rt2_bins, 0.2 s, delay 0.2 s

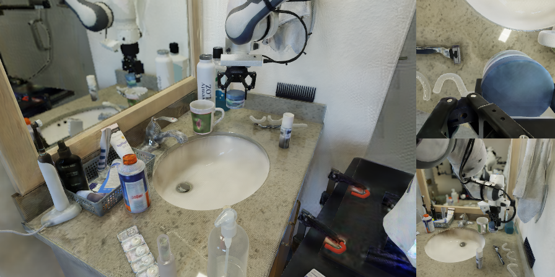R 631 -228 117, 0 2 -100, 81 59 1, 71. Camera 97 570 502, 55 -66 -51, -77 -64 -1

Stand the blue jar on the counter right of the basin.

0 128 129 116 128 128 128 165
